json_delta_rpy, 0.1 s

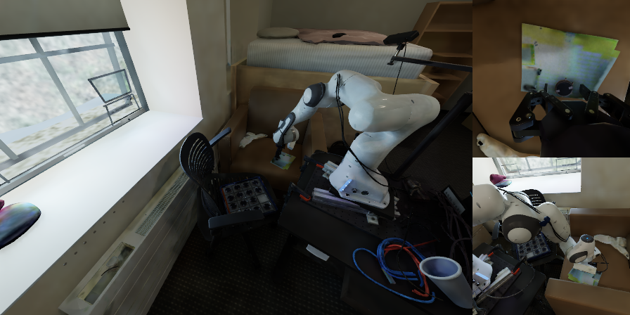R 448 -400 -288, 0 0 -100, -14 99 0, 79. Camera 117 684 618, 44 -63 -65, -82 -57 0

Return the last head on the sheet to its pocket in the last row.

{}
